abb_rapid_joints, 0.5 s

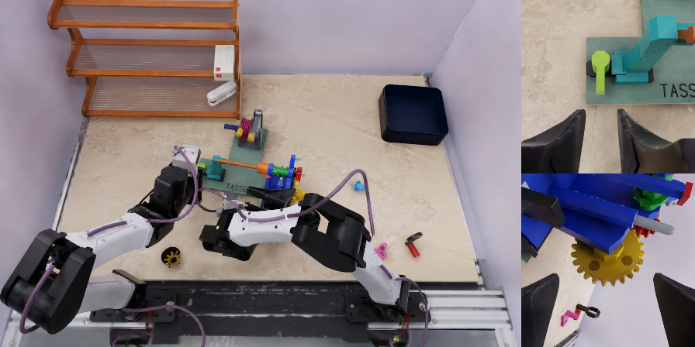R joints 72 126 83 -72 68 20, 239 -66 91, 83 -44 -35, 36 -6 93, 89. L joints -28 73 23 20 -13 -8, 312 180 73, 84 -18 -50, -21 -98 1, 31. Camera -154 12 966, 48 -1 -88, 0 -100 1
T_ROB_R: MoveAbsJ [71.7,126.0,82.5,-71.5,68.0,20.5], vmax, fine, tool0;
T_ROB_R: g_MoveTo 89.2;
T_ROB_L: MoveAbsJ [-27.6,72.7,22.5,19.6,-13.5,-7.9], vmax, fine, tool0;
T_ROB_L: g_MoveTo 31.5;

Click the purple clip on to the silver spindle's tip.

T_ROB_R: MoveAbsJ [76.4,111.1,73.2,-64.8,58.8,-4.2], vmax, fine, tool0;
T_ROB_R: g_MoveTo 79.1;
T_ROB_L: g_MoveTo 31.8;
